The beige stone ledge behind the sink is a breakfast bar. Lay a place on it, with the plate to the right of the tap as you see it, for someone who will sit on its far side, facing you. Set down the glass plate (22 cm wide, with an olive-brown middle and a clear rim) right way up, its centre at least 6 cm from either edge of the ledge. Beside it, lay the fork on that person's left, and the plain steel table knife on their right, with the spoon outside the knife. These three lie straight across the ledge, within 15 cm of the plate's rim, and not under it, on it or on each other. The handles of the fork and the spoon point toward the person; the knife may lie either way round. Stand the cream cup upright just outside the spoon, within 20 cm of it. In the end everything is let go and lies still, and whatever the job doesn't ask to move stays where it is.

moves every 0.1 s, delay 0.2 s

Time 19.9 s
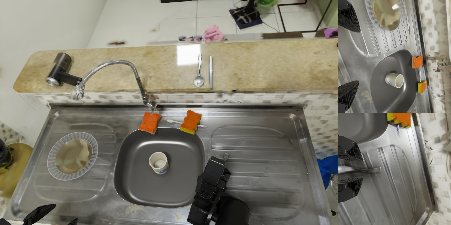C556 R521713321535566566588501453030e554682216 L390691284538559571589499454092e414670171

R506517508
R505510506
R504507503
R503502502500500500471e507498506
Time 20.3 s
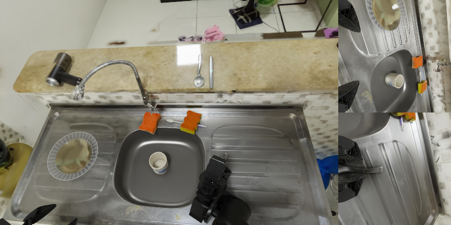C556 R522721325535567566588500453030e555682217 L390691284538559571589499454092e414670171

R502501501500500500471e509498507
R502501501500500499479
R500501499499500500492
R501501499499500500492
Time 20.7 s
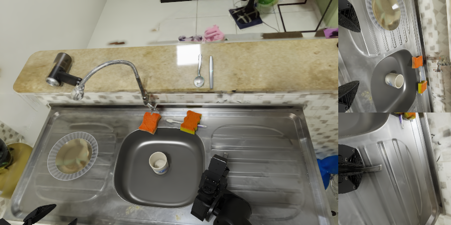C556 R523721326535566566588500453009e556682218 L390691284538559571589499454092e414670171

R501501499500500500492
hold
hold
hold
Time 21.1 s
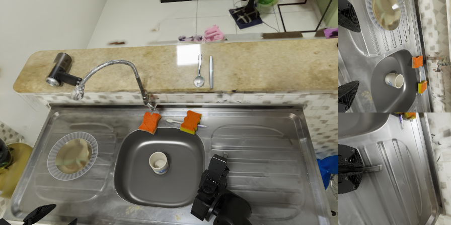C556 R523721326535567566588501453009e557682218 L390691284538559571589499454092e414670171

R500491499
R500482499
R506467505505497499492
R514458510510493497492
R526452518513491496492
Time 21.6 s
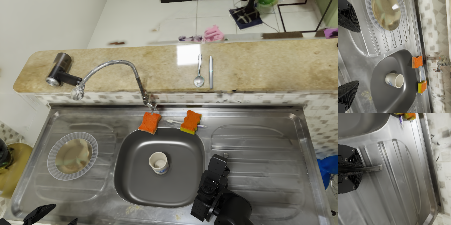C556 R524716325534566567589500455009e560681218 L390691284538559571589499454092e414670171

R533448523514490495492
R540447530513492495492e535490503
R540450532511493496492e530489504
R543452536509494497492
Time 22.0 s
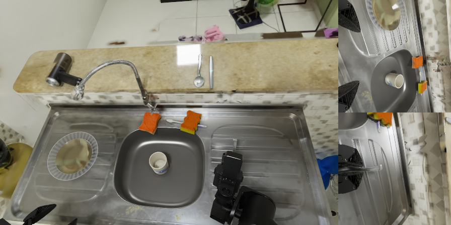C556 R536698333528551581595499468009e574678219 L390691284538559571589499454092e414670171

R543454539508494497492
R543455542507495498492
R543459543505496498492
R543462546504497498492e513481524
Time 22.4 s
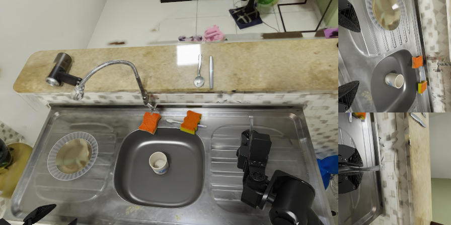C556 R552681347521542588597498478009e586671224 L390691284538559571589499454092e414670171

R542463548503498499492e508480527
R542465549502498500492
R542466551501498500492
R542469552500499501492
